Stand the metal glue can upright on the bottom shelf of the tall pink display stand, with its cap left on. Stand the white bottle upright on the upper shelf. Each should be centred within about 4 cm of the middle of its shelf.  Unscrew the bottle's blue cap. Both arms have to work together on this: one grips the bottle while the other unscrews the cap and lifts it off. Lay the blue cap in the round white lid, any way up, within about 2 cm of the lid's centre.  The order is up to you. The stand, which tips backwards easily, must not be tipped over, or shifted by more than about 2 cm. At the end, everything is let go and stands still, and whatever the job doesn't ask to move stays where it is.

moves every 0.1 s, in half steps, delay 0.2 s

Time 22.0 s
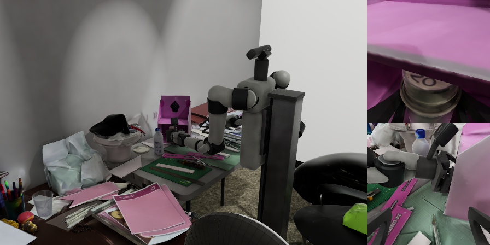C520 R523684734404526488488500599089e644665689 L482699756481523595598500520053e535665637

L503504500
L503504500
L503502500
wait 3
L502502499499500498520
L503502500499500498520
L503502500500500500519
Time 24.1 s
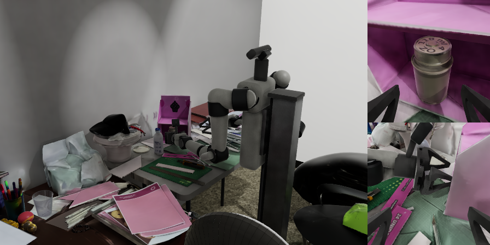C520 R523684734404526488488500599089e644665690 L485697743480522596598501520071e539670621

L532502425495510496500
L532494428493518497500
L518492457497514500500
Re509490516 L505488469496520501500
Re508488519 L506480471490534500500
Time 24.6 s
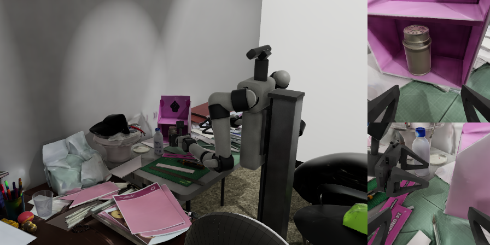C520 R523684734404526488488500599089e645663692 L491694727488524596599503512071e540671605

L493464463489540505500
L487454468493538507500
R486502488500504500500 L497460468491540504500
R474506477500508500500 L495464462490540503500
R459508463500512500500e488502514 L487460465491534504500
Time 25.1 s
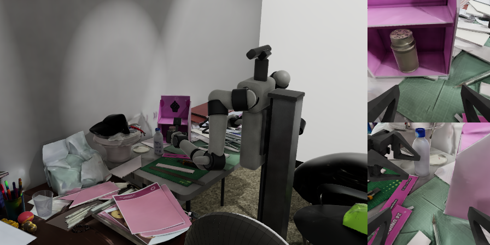C520 R522684733404526489489500599089e645663693 L493688720519532593598503479071e529665598

R448504459501516502500e479506515 L486462471494528505500
R445504454503514500500 L490466473495526504500
R443504465503514500500 L486466471494526502485
R437502474503516500500 L482468468494526502485
R436504479503518500500 L482464468495526504491
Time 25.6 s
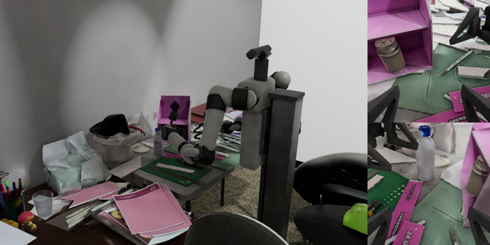C520 R510687721403526499499501600089e639666694 L491680712542538582588503453065e518656594

R433502486500518500500 L481462467495526504500
R430500491500518500500e431518503 L478462466494526502500
R433496496503516500500e432514505 L477464468494524502500
R457494502503510500500 L485474479497516502500
R474496504500508500500 L486474481497514502500
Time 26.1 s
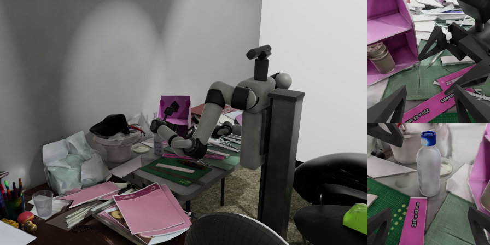C520 R493689716404526512513501599089e625671692 L487672704559544568575502434055e510648594

R480502502502508499500 L488474477497518500500
R482504498502506499500 L482472476498516501500
R487502502 L484474482498514501500e474460499
R490502503500504500500 L491480484498512501500e475456496
R494502502e488506484 L492486489498508501500
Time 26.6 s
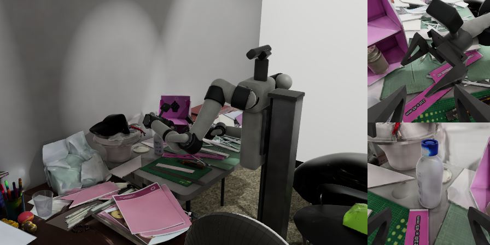C520 R487688716405525517517500598089e618673691 L484667700566546559566501425055e506643595

R497502502e493506483 L493488490498506501500
L497490490497506500500
R505504504 L497488490499508498500e483464497
R505504504 L495488489499508498500e480456497
R504504505 L490488490498506501500
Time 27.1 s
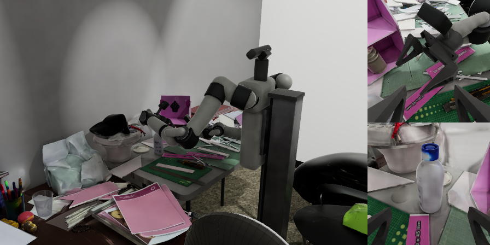C520 R485687715405525518518500598089e615673689 L484664697570547553561500420055e502637595

R504504505 L491488494
R502502503 L498492497
hold
hold
hold
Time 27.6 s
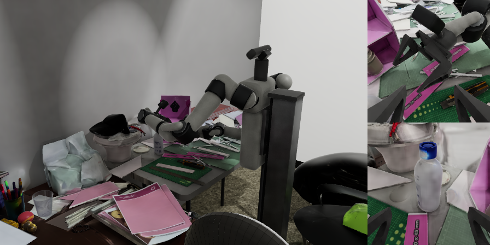C520 R486688716405525518519500598089e615673689 L483663696571549551559500419055e500632595

R488500501
R478502504
R453508507
R431504510
R446496504
R450492502
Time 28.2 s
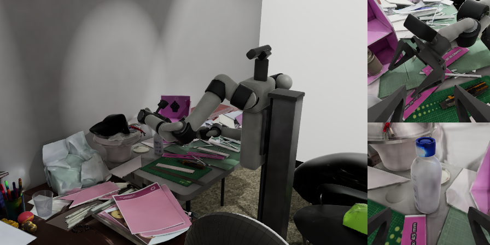C520 R481691718406527519520500598089e611673689 L483663696571548551558500419055e500632595

R446498504e448498493
R448504503e448496493
R458494503
R465496510
R471500508
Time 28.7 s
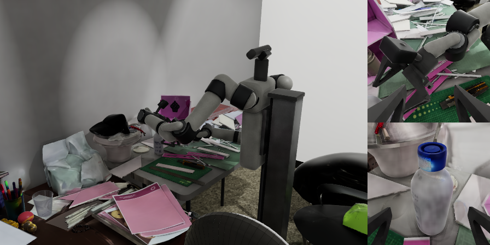C520 R468693718405527518519501598089e598673689 L483663696571548551558500419055e500632595

R475498506
R479496505
R484496504
R484498504
R484498504
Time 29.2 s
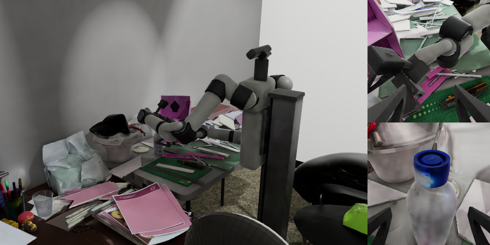C520 R463694719405527518519501598089e592672690 L483663696571548551558500419055e500632595

R482496503
R485496503
R491494501501500502460
R497494502501500502460
R497494502500500500460
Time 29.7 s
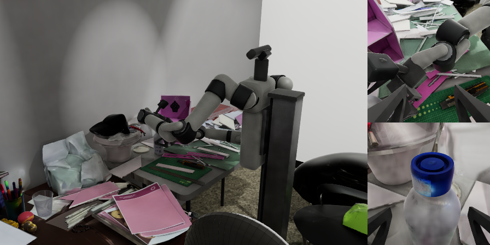C520 R461695720405527518519501598083e590671690 L483663696571548551558500419055e500632595

R497496502500500500460
R497494502501500502460
R497492502501502502460
R498496501500502500460
R497496500
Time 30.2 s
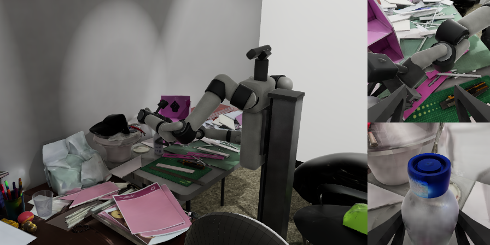C520 R461695720405527518519500598053e590671690 L483663696571548551558500419055e500632595

R497496500
R497496500
hold
hold
hold
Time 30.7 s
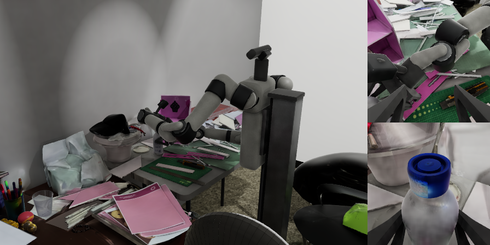C520 R460694720405527518519501598053e590671691 L483663696571548551558500419055e500632595

hold
R514486492500490500490
R528472485500482500490
R543470474500470503490
R552484463498462501490
R558498464499458498490
R558502468500458497490
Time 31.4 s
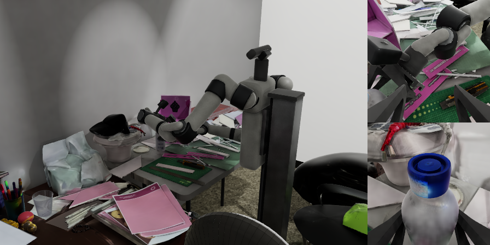C520 R466688716403525502502500600053e598671695 L483663696571548551558500419055e500632595

R557506474500460497490
R552496473501458502490
R547492473500458503490
R545492477501458502490
R541490478501460502490
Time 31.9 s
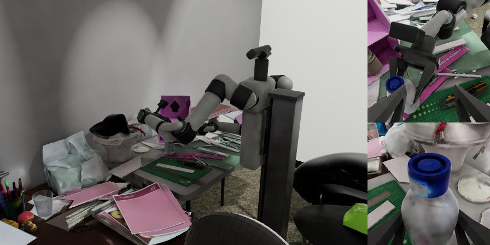C520 R479690708409527467466502594053e609668705 L483663696571548551558500419055e500632595

R536490482501464502490
R526494489500474500490
R521498492500480500490
R521502492497480500490
R520500493497482500490
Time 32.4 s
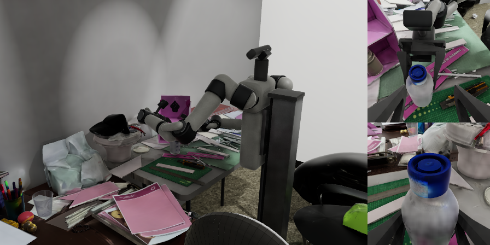C520 R486687703421526444442500582053e613664713 L483663696571548551558500419055e500632595

R518500497500484500490
R515498497500486500490
R516498496500486500490
R517498493498486501490
R514498495498488501490e500500500
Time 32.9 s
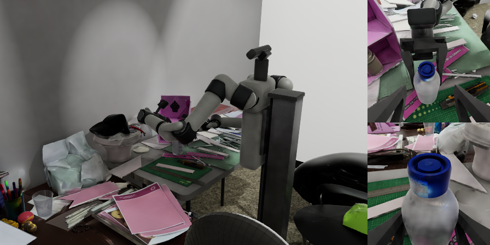C520 R490687702429526434432500573053e613662715 L483663696571548551558500419055e500632595

R509500499497494500490
R504502502
R503502498
R503502498
R503502498
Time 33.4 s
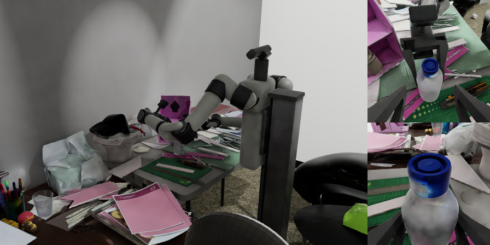C520 R491687701432526431429501570053e613662716 L483663696571548551558500419055e500632595

R504502499
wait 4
L506506505
L513510511
L527522520
L537530525e500498503
L535526522e500494503
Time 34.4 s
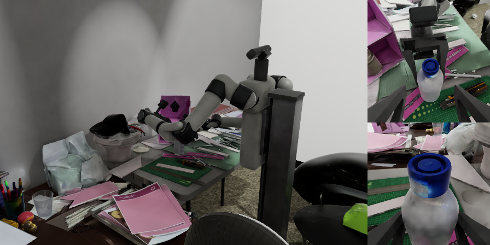C520 R492687701433526431428501570053e613662716 L484664697571548551558500419055e500632595

L523516515
L510506517
L514510517
L519514513
L517510513
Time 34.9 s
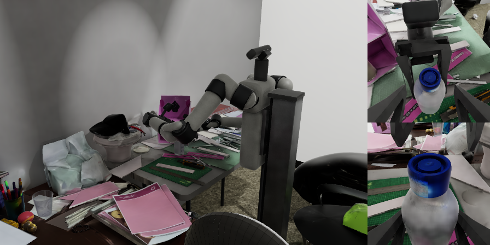C520 R492687701433526431428501570053e613662716 L490669700571548551558499419055e500633596

L515512511
L514512509e498494501
L514512509e497494502
L511508509
L501502509
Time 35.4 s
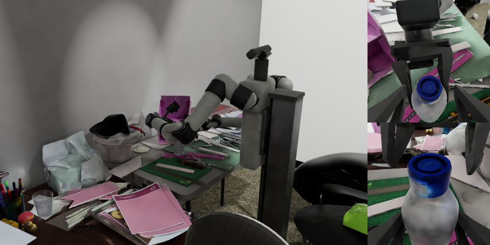C520 R492687701433525431428501570053e613662716 L495672703572548550557498418055e500633597

L500502507501498502460
L498502504501498502460
L500500503501498502460
L501500502500500500473
L501502502500500500473
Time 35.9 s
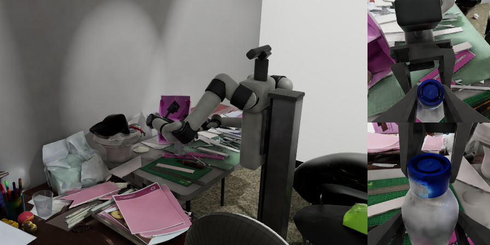C520 R492687701433525430428501570053e613662715 L494672703571548551559499419028e500633597

L501502502500500500473
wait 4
R498500501502510499490 L501500502500488500490
R498500501502522499490 L500500503500476500490
R499496498501532502490 L503500500500468500490
R501502494500536500490 L503504498499462498490
R503502493500536500490 L503504498500460497490
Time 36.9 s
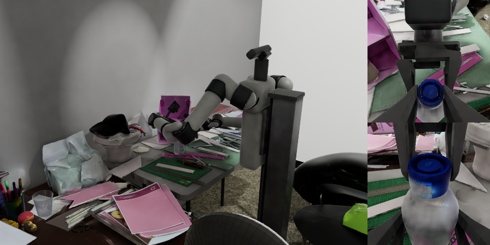C520 R491687703424526441438500579053e616663713 L494671705563549561569501428028e501632593

R501500494500536500490 L502502496500460497490
R502500496500536500490 L499502496499460498490
R500500493498538501490 L499500496499462498490e518508467
R499500496500538500490 L499500498499462498490e519512472
R499498496500538500490 L499500498500460497490
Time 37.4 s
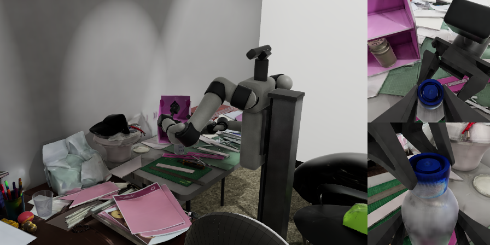C520 R491687703409526469468500595053e622668703 L494672705538549579590501456028e504631584

R499494496498536501490 L499494498500460497490
R500492493500536503490 L498494497500462497490
R498492494500530503490 L498492497500468500490
R498494494498526501490 L496492498500472500490
R499494496498514501490 L497484500500484500490
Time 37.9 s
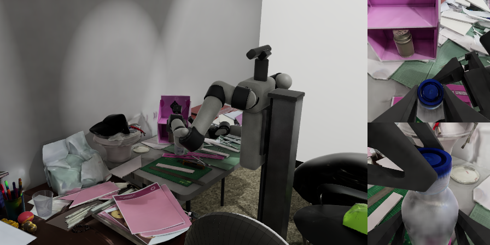C520 R491688704404527497497499600053e624671692 L494671705513549586599500485028e507634580

R499492496e500498507 L497480500e489474498
R499492498e501496519 L497484500e484468499
R497490500 L496486498
R499494496 L490490497
R499496496 L496486498
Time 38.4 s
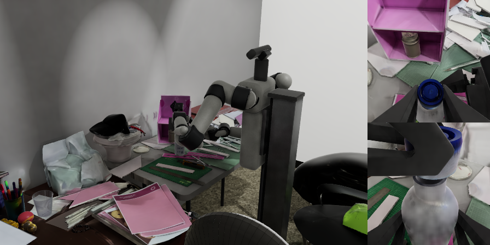C520 R491688704404527505506501600053e623672689 L493668705505549587600500494028e507631579

R499496496 L497482500e489472498
L499484498e487468499
Re501496514 L497488500
Re501496514 L492498499
L498504497
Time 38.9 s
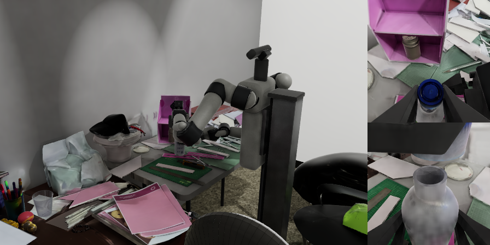C520 R491688703404527505506501600053e623672689 L493665705505549587600500494028e505628579

hold
hold
hold
hold
hold
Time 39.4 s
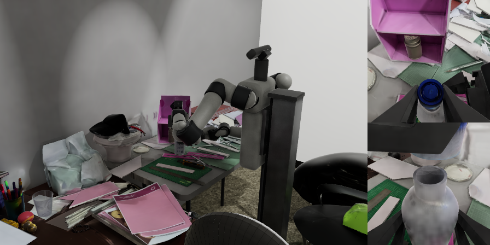C520 R491687703404527505505500600053e623671691 L493665705505549587600500494028e505627579

hold
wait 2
R510504520500508500490 L482502503501496502490
R520508538500518500490 L463506507501492502490
R515496551502522499490 L441512510501488504490
R503472549500520500490 L430508516502484506490
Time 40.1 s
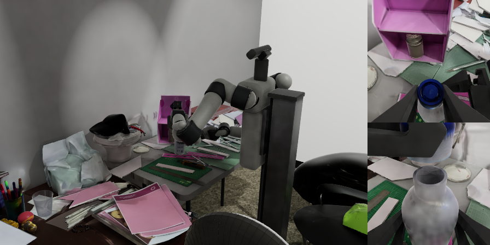C520 R493688706404527510511500599053e623672690 L490667704503550587600500497028e505628580

R493448552500520503490 L423506516503484508490
R486434557501522504490 L430512519503482508490
R483434552500520503490e458512479 L435518519503480508490
R482432550501518502490e451512476 L442518522503480508490
R483428552502518503490 L449526522503480508490
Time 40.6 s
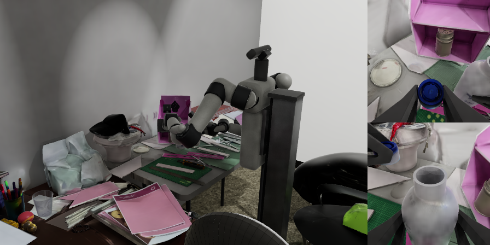C520 R492682716407528524525500597053e620673688 L474671707489549587599503511028e505633584

R483430552501518502490 L456532524503478508490
R484430556501520502490 L464538526502476506490
R484428556502520503490e432504480 L468542528502476506490
R485428555502520503490e429500473 L474548529502476506490
R485430550500520503490 L478548528502476506490e539566554
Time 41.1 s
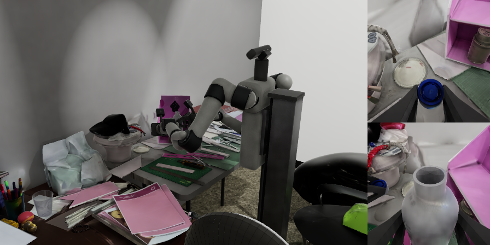C520 R488666729413528540541499591053e606674686 L460680713466546582594510533028e508644595

R485432550500520503490 L478548528502476506490e546568558
R485434555501520502490 L474550529504474505490
R485444555500520500490e425484485 L470548524504474505490
R486462562500524500490e423482474 L468546528505472506490
R481478566497526502490 L463546531503470508490e554544589
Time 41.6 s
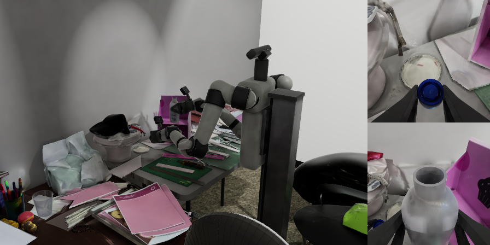C520 R484650741420526554555499583053e590672684 L454693719447543573584514552028e516656609

R487490554498520501490 L475538528501478504490e555540576
R490500551500520500490 L482536533503486500490
R492514550500522500490e454482464 L477532536504490502490
R494522546499520498490e454482457 L470526524501490502490e521498566
R495526521497508502490 L474504529e518496559
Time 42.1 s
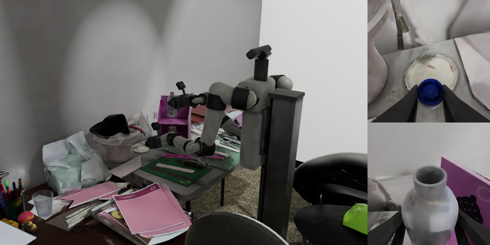C520 R480649754431526568570498571053e577669680 L446705724432540562572518568028e523661626

R501534509 L485502533
R502534503 L488514524
R501530502e496498474 L482506516
R502518503e496498484 L487494512e505494524
R502514503 L493494515e510496525
